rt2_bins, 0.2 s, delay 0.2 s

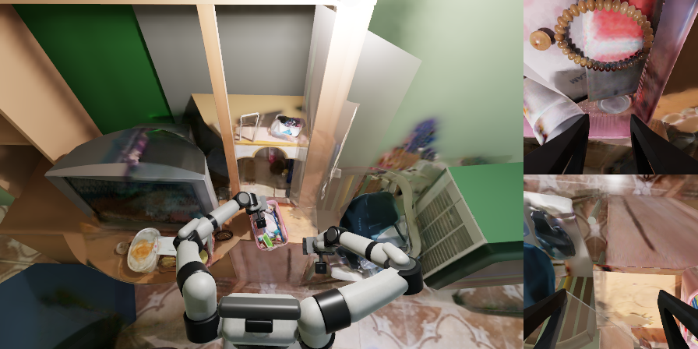R 324 -216 119, 15 1 -99, -1 100 1, 79. L 532 57 70, 25 8 -96, -32 95 0, 36. Camera -108 -20 1325, 56 4 -83, 4 -100 -1

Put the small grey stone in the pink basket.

0 128 128 128 128 128 128 28 127 137 147 133 124 135 153
